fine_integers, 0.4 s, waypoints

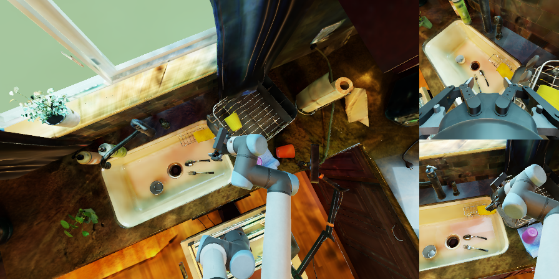R 534 -91 175, 26 45 -85, 71 -68 -15, 74. Camera 462 -41 1032, 13 -5 -99, -40 -92 0
53375,-9092,17484,-25383,-10225,-6064,7408

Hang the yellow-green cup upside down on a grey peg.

55449,-25870,18205,-29494,-2342,-6757,7412
